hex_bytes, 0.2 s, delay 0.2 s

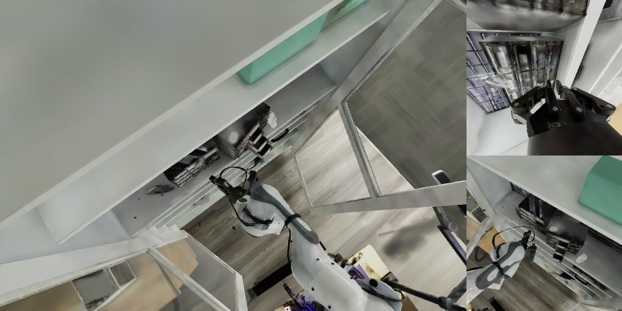R -80 1062 162, -76 36 54, 22 93 -30, 19. Camera 1124, 0 97 24, 100 0 0

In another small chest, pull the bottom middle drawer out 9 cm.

7CB8208378007EB800C62
